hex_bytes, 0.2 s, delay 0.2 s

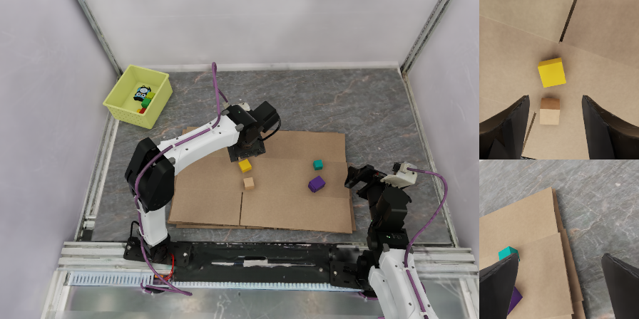R 335 860 403, 13 24 96, 90 38 -21, 85. L -18 859 475, -9 91 40, 97 -2 26, 53. Camera 977, -4 88 47, 100 4 0

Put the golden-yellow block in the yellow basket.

8008008008008008000007CE81882080F8077F85EC
